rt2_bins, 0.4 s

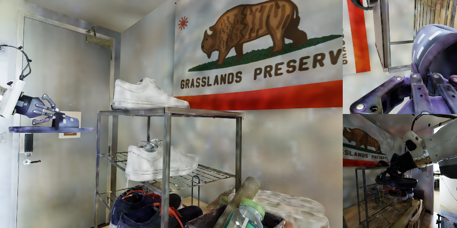R 435 396 602, 96 -5 -27, -27 3 -96, 10. Camera 276 -504 605, 64 76 2, 76 -64 3

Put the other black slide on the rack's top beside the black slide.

0 138 133 199 128 129 128 255
